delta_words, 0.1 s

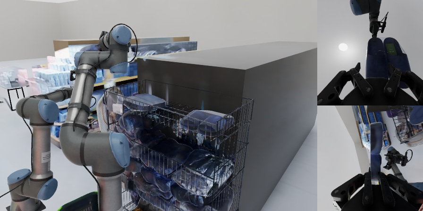R -308 88 1251, -52 23 82, -5 96 -29, 19. L -423 206 1361, 41 -87 -30, 85 23 48, 87. Camera 1648, 0 31 95, 100 0 0

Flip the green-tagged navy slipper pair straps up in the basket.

R left 4 up 3 ccw 1 tipleft 1 close 19 L up 5 away 2 tipaway 1 open 1
